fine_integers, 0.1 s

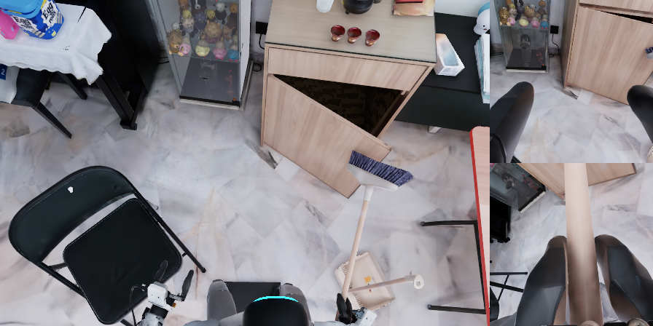R 84 -270 643, 85 5 -53, -30 -78 -55, 18. L 165 242 811, 91 -33 -23, -29 -94 18, 69. Camera 75 39 1869, 37 1 -93, 0 -100 -1
8448,-27027,64274,-23468,7781,-12747,1817,16468,24238,81070,22334,-1728,17001,6886

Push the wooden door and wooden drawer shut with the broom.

11633,-28433,65237,-23411,7406,-13870,0,16479,24235,81073,22334,-1734,16997,6922
